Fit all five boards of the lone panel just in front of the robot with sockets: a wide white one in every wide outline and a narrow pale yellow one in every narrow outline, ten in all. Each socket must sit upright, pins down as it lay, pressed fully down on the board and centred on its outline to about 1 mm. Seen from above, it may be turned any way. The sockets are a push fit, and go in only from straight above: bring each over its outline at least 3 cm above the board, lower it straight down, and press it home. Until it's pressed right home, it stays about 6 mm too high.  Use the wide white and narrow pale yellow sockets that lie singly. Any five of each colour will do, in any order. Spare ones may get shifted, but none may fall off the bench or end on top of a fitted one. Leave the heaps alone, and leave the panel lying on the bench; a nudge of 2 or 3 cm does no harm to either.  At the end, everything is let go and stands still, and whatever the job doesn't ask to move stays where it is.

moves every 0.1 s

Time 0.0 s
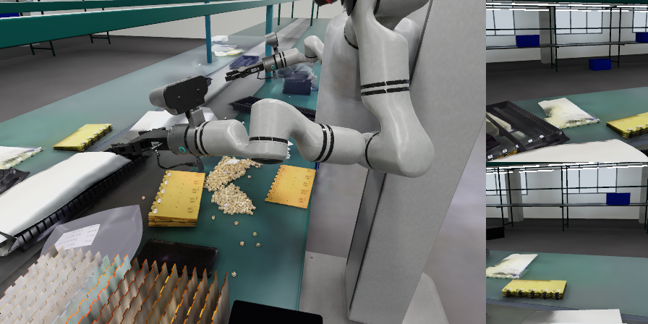C529 R484570549404530501501501600064e594558509 L440567395418526551552498585064e558556362

R507505498501499493460 L510506492494503495460
R514511495501498486460 L521512484488507491460
R522517494504497477466 L532519472480510486462
R528521493504496472485e510482545 L541523466476512482481
R530520494506494471495e501477552 L543524462473514482492
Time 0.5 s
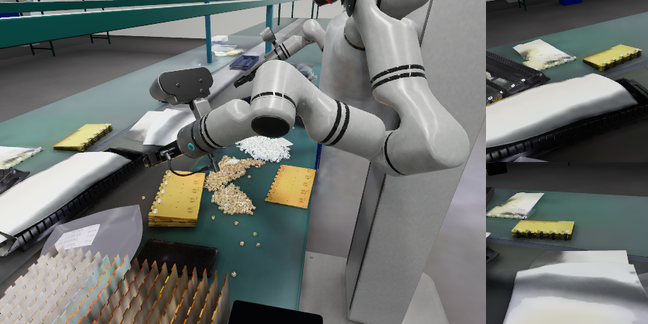C529 R494578545421561497497501600020e596553521 L455575385436558551566507575015e556546345

R531520495506494470500 L543524462474514481500
R529519494505495470500 L544523463474514481500
R528518494505494471500 L543522464474515481500
R528517494505494471500 L543522463475514481500
R528517494504495471500 L542521463475514481500
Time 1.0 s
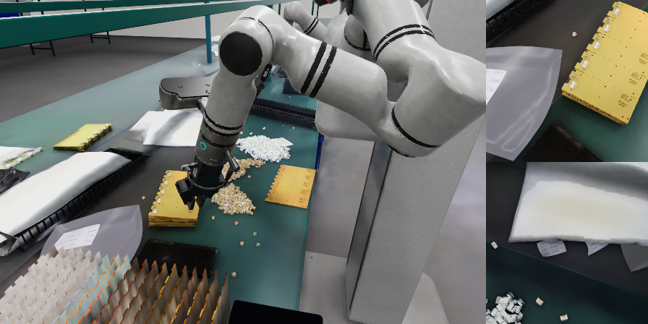C529 R510589540465594497488499599019e583542541 L479588366475593528586508551014e548528330

R526516494504495472500 L541521464476513481500
R525515494504495473500 L537518465477513483500
R517510495502497481500 L525512475483509488500
R509505497501498489500e486484509 L514506486490505493500
R504502499501499495500e496487509 L505502495496503498500
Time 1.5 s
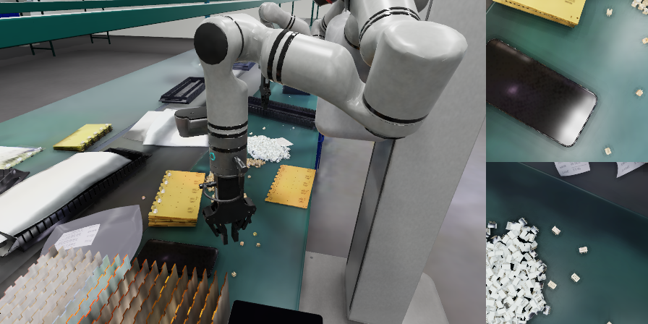C529 R520596537500600499482501598019e567535546 L493595354500600501594500535014e538522328

R500498503
hold
hold
hold
R499505494500507501500 L501506505499508500500
R498509489500514502500 L502512511499517500500
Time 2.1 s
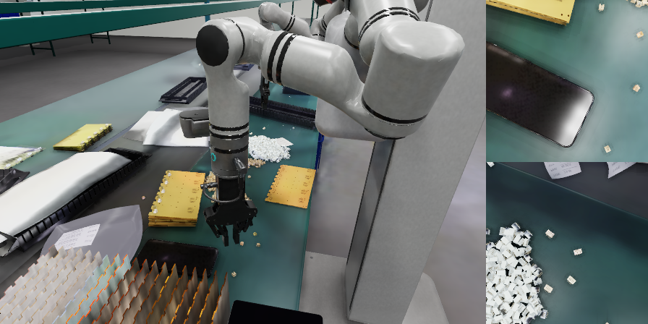C529 R520596537500600501487499599019e567534546 L494596354500600499595500530014e538522328

R498515481500520502500 L502519521501526500500
R497518477500525503500e503514489 L502523525501532500500
R497520474500526503500e503514488 L503524527501532500500
R497519477501526503500 L502522526501531500500
R497518476500525503500 L501516519500522500500
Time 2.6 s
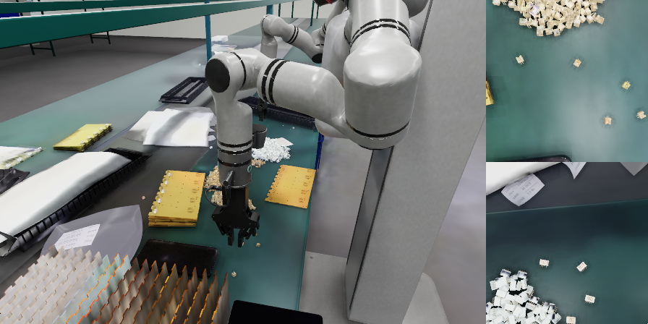C529 R518605526494600504538499592019e568543539 L496608365500600500596499472014e535527331

R498518475500524503500 L500509512500512501500
R499513482500516502500 L499504506501506501500
R499508488499509501500e501504495 L500501503
R500503495500505500500e500499502
hold
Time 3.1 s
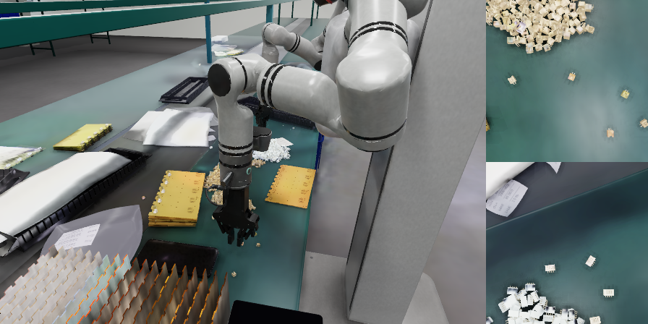C529 R517610519493600505558500582019e568548533 L495610368499600500593501464014e534528332

hold
hold
hold
R493504506 L502505506
R485508511 L505509512
R478513516 L507514520500502500500
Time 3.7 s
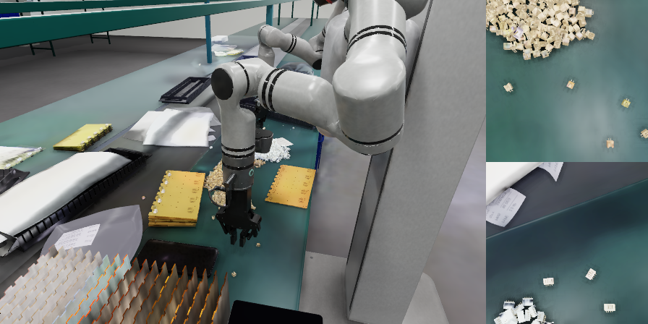C529 R513613522494600505557499582019e566547533 L497613370500600500593500464014e534530333

R475517518500502501500 L507518523
R480514514 L505515519
R487509508 L502511513501502500500
R493506503 L500507506
R497504501 L499505503
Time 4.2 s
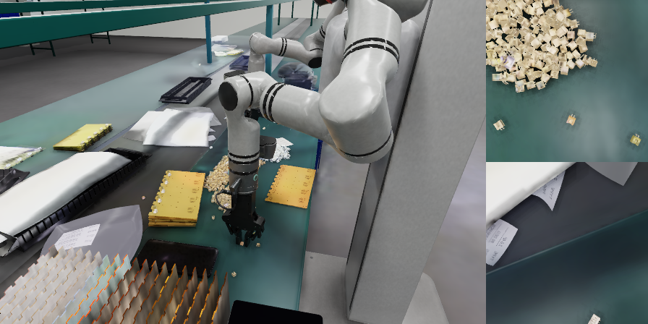C529 R506618527493600506559499581019e562546533 L499618376500600500593500463014e534535337

R499504499 L499504502
R500504499 L500503502
R501503499 L500502501
hold
hold
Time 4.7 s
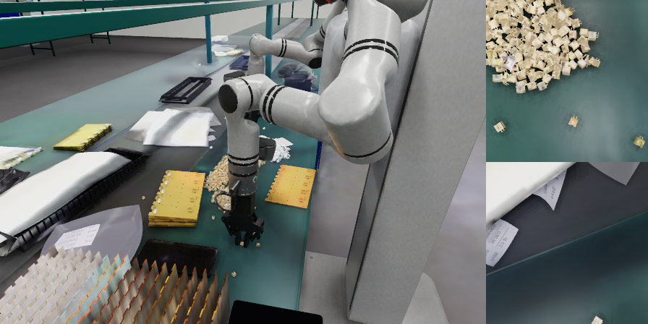C529 R506619527493600506559500581019e563546533 L499620377500600500593500462014e534536337

hold
L500501501
R501502500 L500502501
hold
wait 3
R500501500 L500500500500500500486
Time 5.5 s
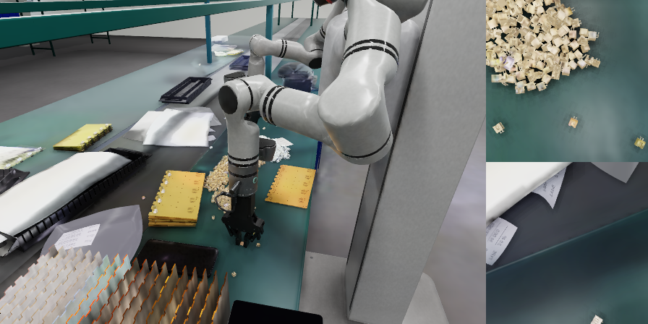C529 R506620527493600505559500581019e563546533 L499620377500600500593500462009e534536338

R500502500 L500500500500500500486
L500500500500500500494
hold
hold
hold
R500501500500500500481 L500495500
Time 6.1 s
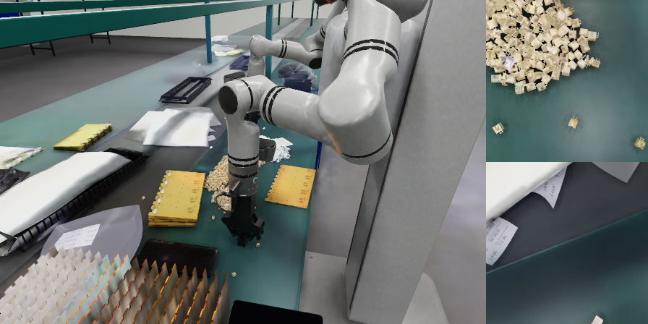C529 R506620527493600505559500581014e563546533 L499620377500600500593500462004e534535337

R500501500500500500481 L500490500
R500501500500500500491 L499480500
R500500500500500500492 L499474499
R500500500500500500493 L498479499
R500500500500500500492 L499486498
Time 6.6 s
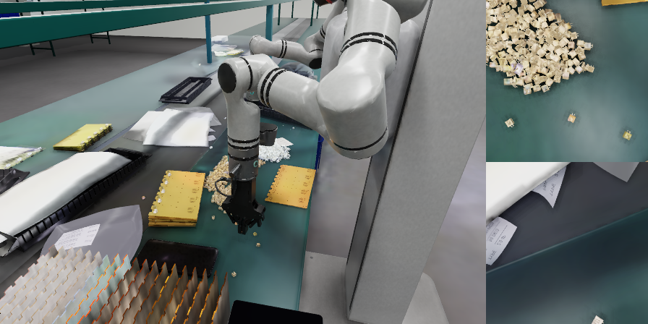C529 R506620527493600505559500581008e563546533 L499611377500600500593500462004e532532336

L499492499
L499497499
hold
hold
R500494500 L497499490
R500489500 L494499480
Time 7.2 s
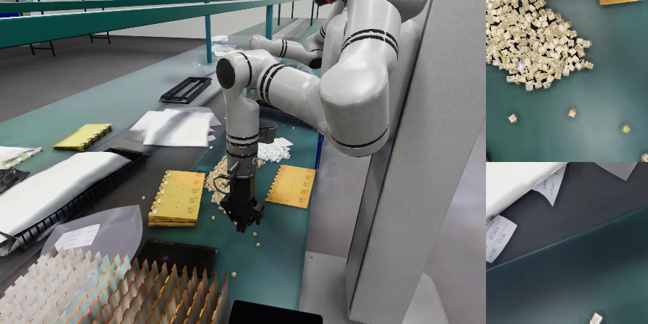C529 R507619527493600505559500581008e562546533 L498609375500600501592500461004e532531335

R499481491500494500492 L495500478
R500477480500488500492 L497500483
R502481463500477501492 L499500491
R504487451500470500492 L500500495
R505492443499468500492
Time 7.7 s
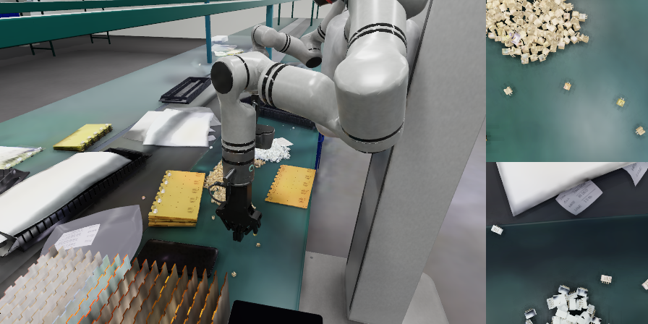C529 R509611510492600503526500597008e558545532 L497609369500600500592500462004e534528332

R504495442499466501492
R505498442500466500492
R504498441500467500492
R504498440499466501492
R505498440499466501492
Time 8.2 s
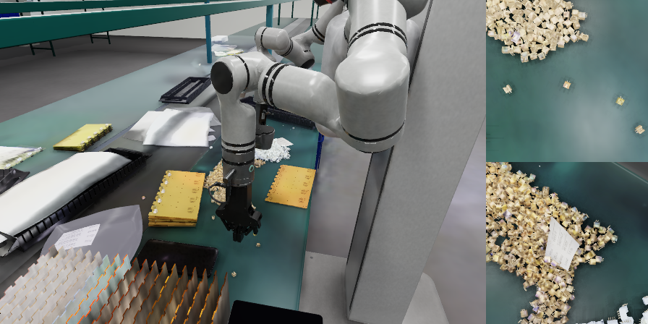C529 R512610481492600497464500593008e548545522 L497609369500600500593500462004e534528332

R505499440500467500492
R505499440500466500492
R505498440499466500492e468484469
R506498440499466500492e468479467
R504498444500467501492
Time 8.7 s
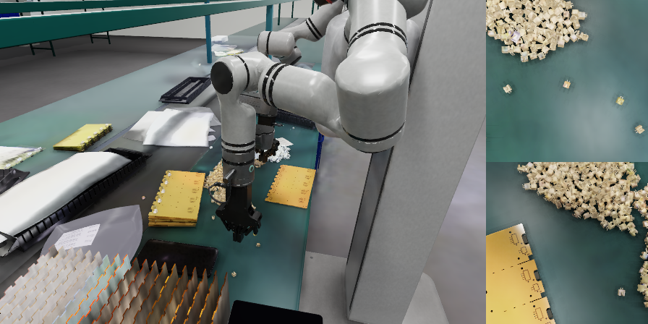C529 R515610451496600493416500555008e534539506 L497609369500600500593500462004e534528332

R505499445500469501492
R505499460500478500492
R504499475499487500492e486481483
R501499489500495500492e489484495
R497498499
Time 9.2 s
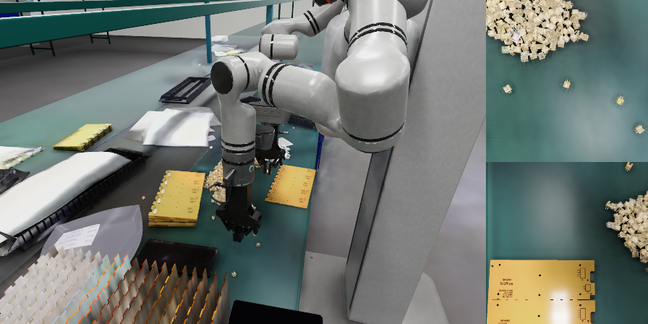C529 R517610436498600492404500529008e527532494 L497609369500600500593500462004e534528332

hold
hold
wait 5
R501500486
R502500473
R505500459
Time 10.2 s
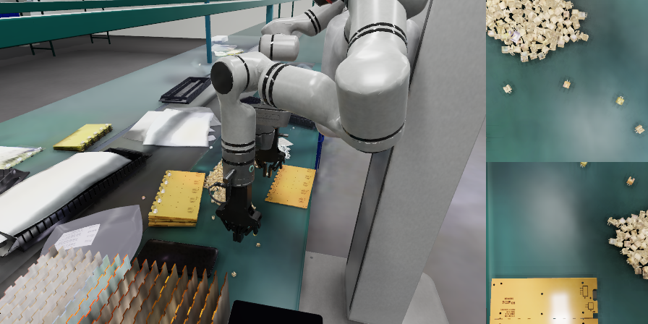C529 R516610429498600492405500530008e527530488 L497609369500600500593500462004e534528332

R505500454e489463458
R504499465
R501498477
R501505490
R501508496
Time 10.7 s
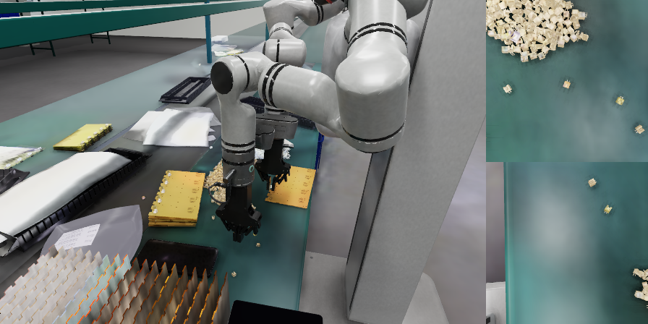C529 R518611417498600492404500529008e524518475 L497609369500600500593500462004e534528332

R500511500
R501512499
R501511499
R501509499
R501509500
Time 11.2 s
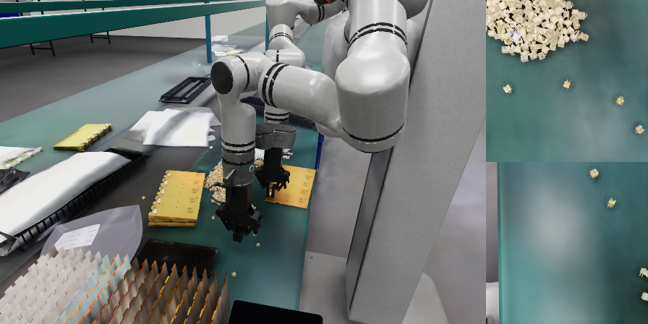C529 R518616417498600492404500530008e524517473 L497609369500600500593500462004e534528332

R501509500
R500508500
R500507500
R501504500
R501502500
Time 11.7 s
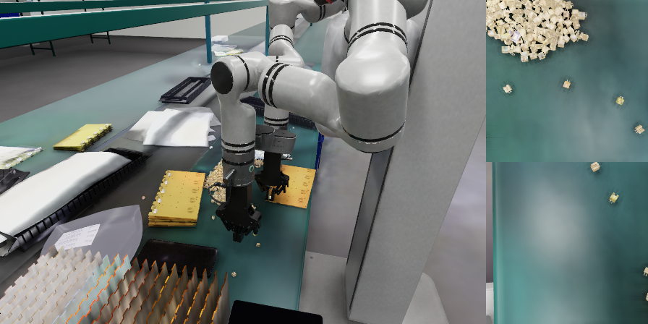C529 R517619417498600492404500530008e525515471 L497609369500600500593500462004e534528332

R501500500500499500514
R501499500500499500509
R501494500500500500506
R503491499
R498485510500505500500e491480509
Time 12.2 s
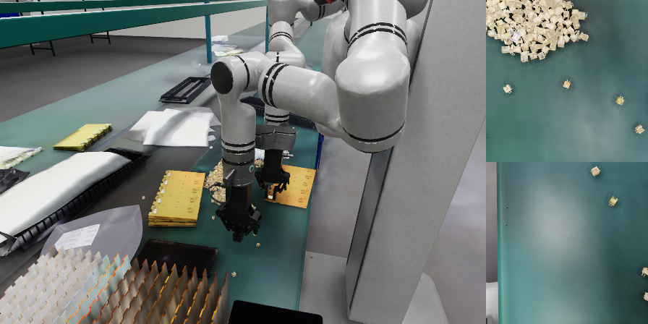C529 R518616417498600492405500531016e523513473 L497609369500600500593500462004e534529333

R496482522500511500500e487475519
R489485541500520500500 L505500513500498500496
R487490554500528499500 L510500525500497500496
R485495562501531499500 L516501544501497500496
R486498562501531499500 L519500552500495500496
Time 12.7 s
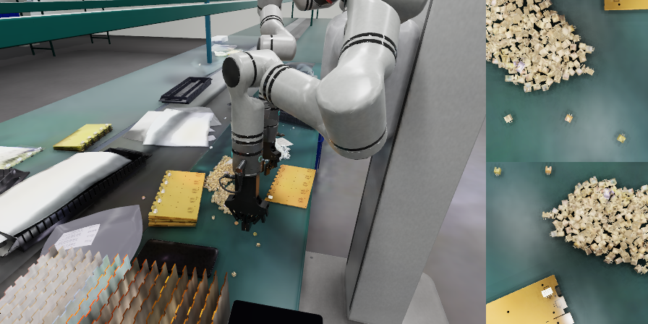C529 R514610438497600494424501566016e517504490 L501610377500600499595500469004e532533336

R487500563501531498500e502508561 L520500558501496500496
R488501562500532498500e508514563 L519500557501496501496
R489503564500533498500 L520499558501496501496
R489502564501532498500 L521499558501496500496
R489502565501532498500 L520499557502496500496e481515551
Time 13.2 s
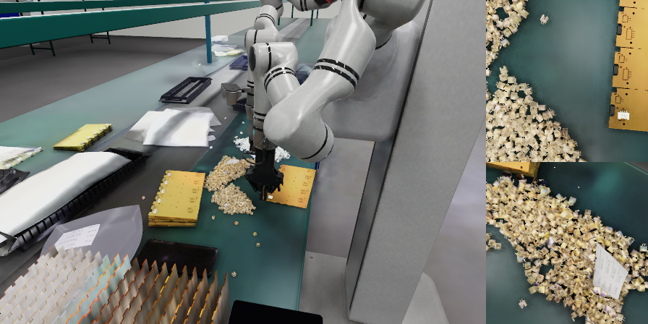C529 R507611473497600497479502598016e522506521 L513610408500600499598499482004e522548361

R491502563501533498500e526509548 L520499554501496500496e481508550
R491502564501533498500e529510544 L513499538500498501496
R492503565501533498500 L508498525
R491502563501532498500 L503499510e488493507
R491502559501530498500 L501499504e484489498
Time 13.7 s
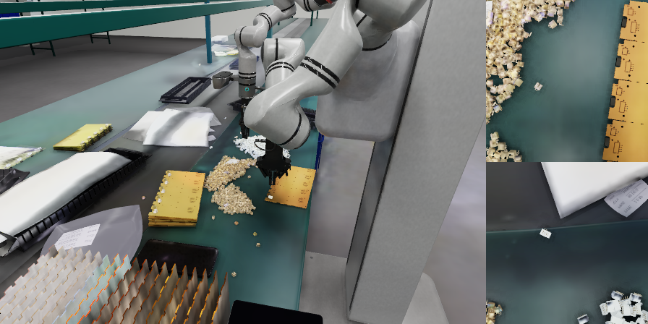C529 R502611504499600500537501593016e534507539 L518610422500600500599500486004e516549375

R495502541501522499500 L498500499
R498501524500513500500
R499501509499505500500e506505505
R500501504e503505502 Le493494498
R502502500 Le493494498
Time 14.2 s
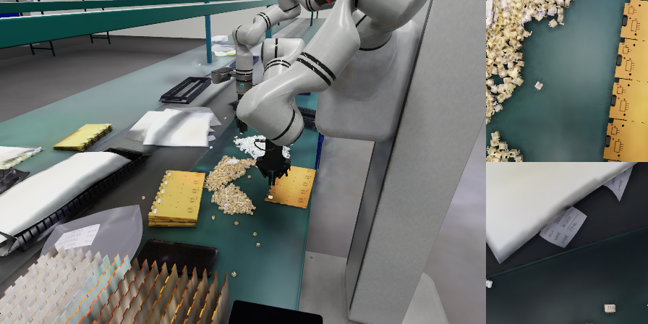C529 R500611514500600500552500585016e538507543 L518610422500600500599500485004e513547374

R502501499
hold
hold
hold
hold
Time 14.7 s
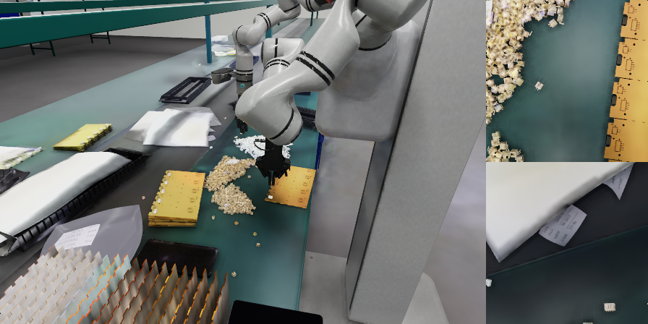C529 R500612514500600500552500585016e538507543 L518610422500600500599500485004e512546374

hold
hold
hold
R495504503 L499499501
R490508506 L498499502
R485514508500499500500 L498503502
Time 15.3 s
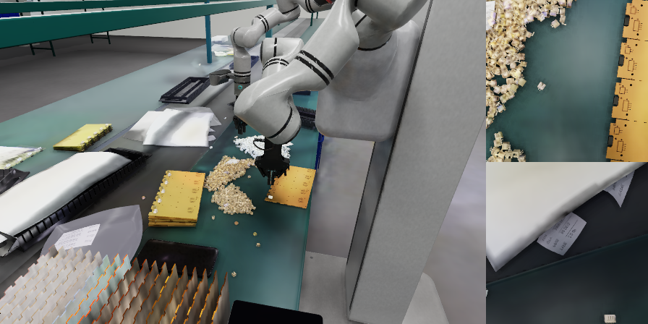C529 R498614516500600500551500586016e538509542 L517610422500600499599500485004e512546374

R483518509 L499508501e495495495
R487515506 L501511500e497496494
R492511502500499500500 L499511499
R496507500 L500510500
R498504500 L500509500
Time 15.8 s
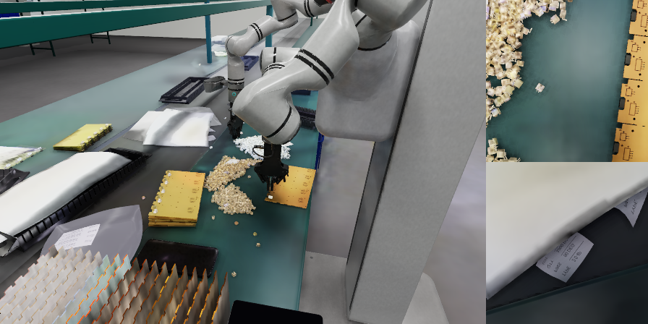C529 R493620518500600500550500587016e535514538 L517615422500600500599500485004e511545373

R499502500500500500484 L500509500
R499501501500500500484 L501509500
R500500501500500500492 L501508500
R500500501500500500492 L501507500
R500500501500500500492 L501504500
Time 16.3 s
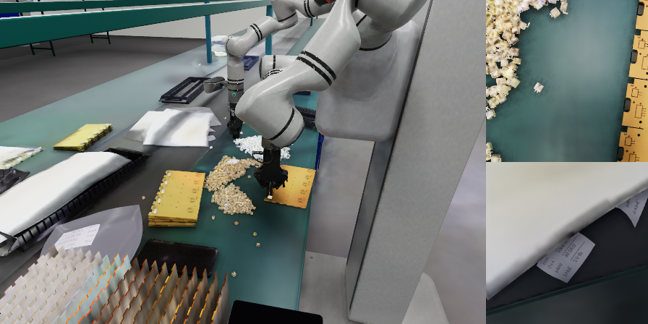C529 R493620518500600500550500587008e535514538 L517619422500600500599500485004e512546372

hold
L501499500501499500514
L501498500501499500509
L500498500500500500505
hold
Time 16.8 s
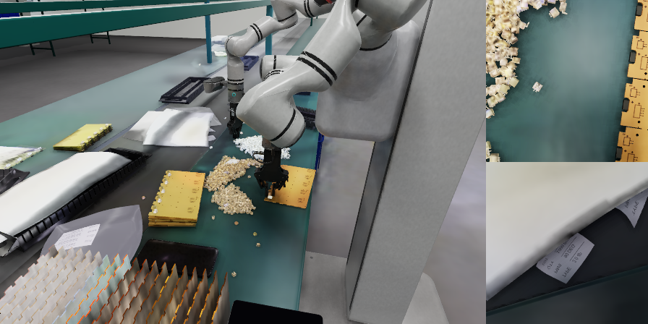C529 R493620518500600500550500587008e535514538 L517618422500600500599500485012e513546371

hold
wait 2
R500494500 L500495500
R500488500 L500490500
R502481488500495500492 L497485489500496500500
R504476476500490501492 L494482478500493500500
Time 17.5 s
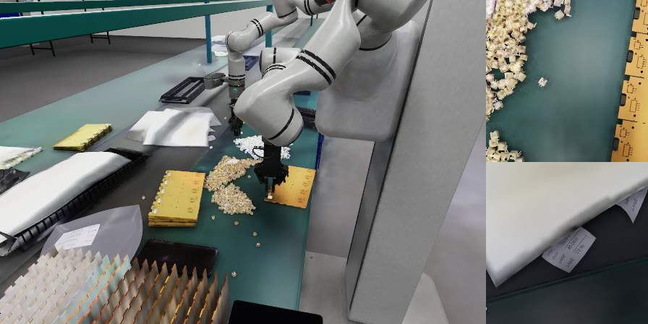C529 R495615515501600500546500589008e535511539 L517613420500600501599500489012e513544368

R509480458500481501492 L489487457499487500500
R514485447500474501492 L486492443499482500500
R518492437500471500492 L484497433499480500500
R518496437500471500492 L485500433499480499500
R518498435500470500492e480512465 L486502431499479499500
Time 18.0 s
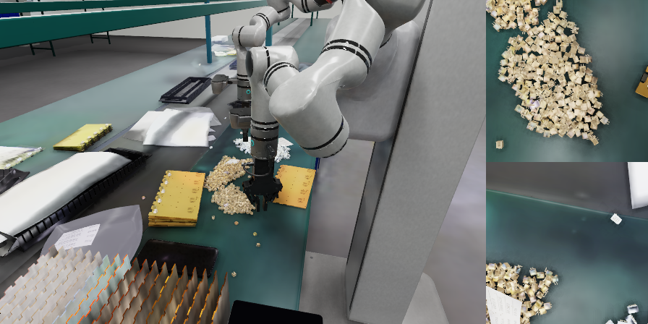C529 R503610487500600500502500600008e527509529 L509610392500600501598500520012e524535343

R519499435500470500492e481514459 L486502432499479500500
R520500433499471500492 L487502431498479499500
R520500434500471500492 L487502433499479499500
R520500435500470500492 L488502436499480500500e532480483
R521500434500470500492 L490502439499481500500e525486489
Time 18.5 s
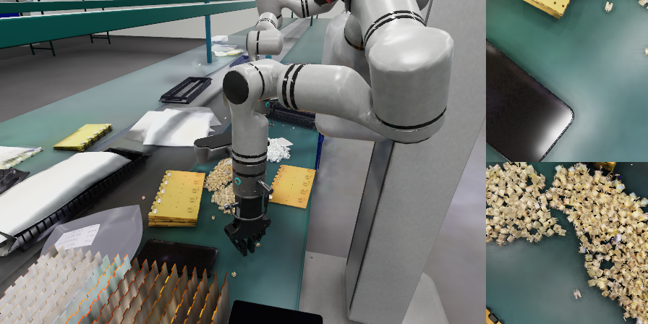C529 R512610455500600500451500587008e520513505 L500611359499600501585500553012e542523328

R521500436500472500492 L494502458500486499500
R521500439500473500492e503505442 L496501474499491499500
R516500458500481500492 L498500490500496500500
R512501474500489500492 L500500496
R504500489500495500492 L501500498
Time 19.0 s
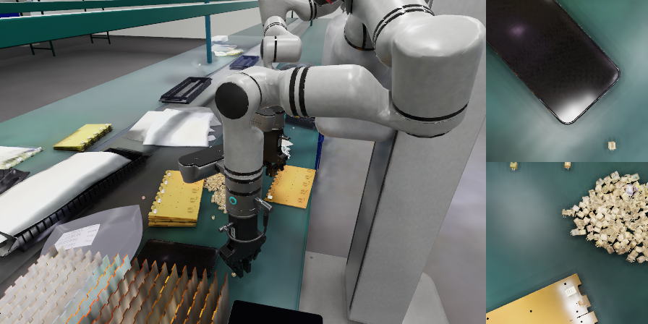C529 R519610433500600500425500566008e520514484 L499612350500600500578500562012e545520326

R503500495
hold
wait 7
R502500494 L497504504
R504500488 L494508508
R505500488 L490514515500499500500
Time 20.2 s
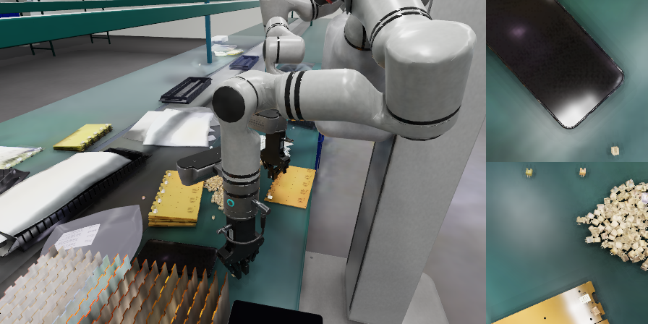C529 R520610429500600499424500565008e521514481 L497614351500600500578500563012e543522327

R504500491e502491486 L488518517
R502504495e501491490 L490515515501499500500
R499507499 L493511510
R500511501 L497508505
R501512501 L499505504
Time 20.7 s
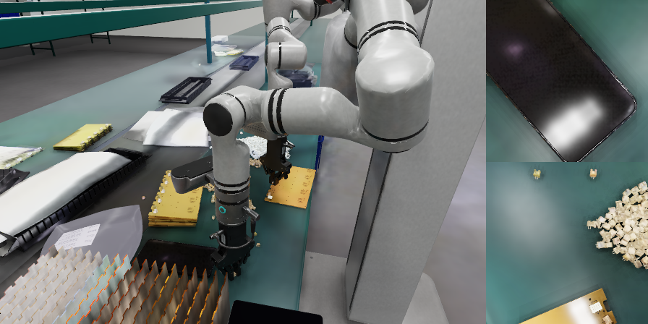C529 R521613427500600499424500565008e522513477 L494620355500600500576500565012e539527330

R501511501 L499502502500501500488
R501509501e501497494 L499501502500501500488
R501510501e501495493 L499501502500500500495
R499509500 L499501502
R500508501 L500500502
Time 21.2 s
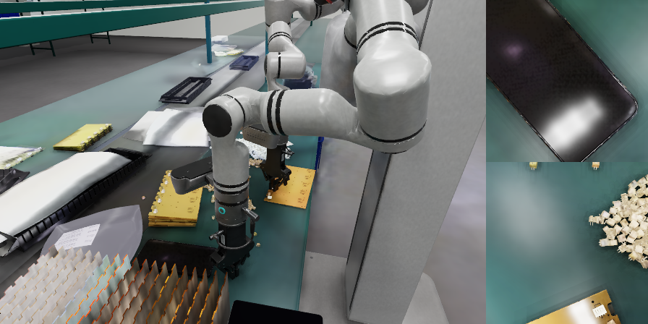C529 R521618427500600499424500565008e522513476 L494620355500600500577500564004e539528331

R501507501
R501504501
hold
R501500501501500500514
R501499501501500500509
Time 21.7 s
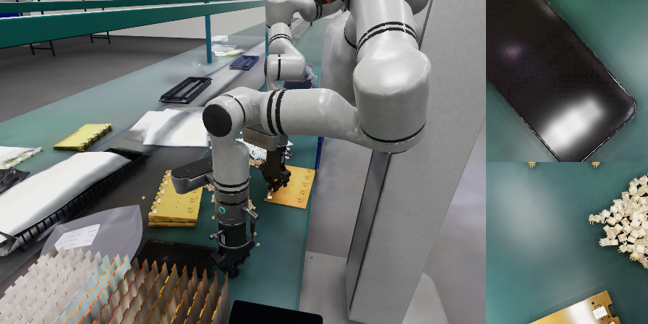C529 R520619428499600500424499565012e523514475 L494620356500600500577500564004e539528331

R501499500500500499506
R503500499e499495498
R503500499e499494498
R502500499
R502500499
